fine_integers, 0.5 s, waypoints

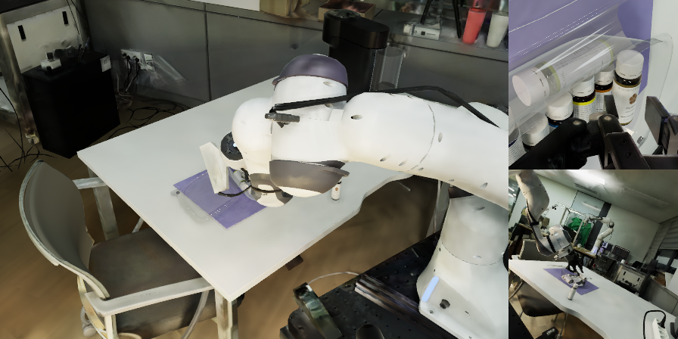R 665 81 61, 61 -46 -64, 69 -8 72, 30. Camera -307 679 836, 69 -44 -58, -54 -84 0
66462,8142,6134,18351,13683,2940,3044

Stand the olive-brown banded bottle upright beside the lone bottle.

67848,8266,4740,18184,13679,2924,3139
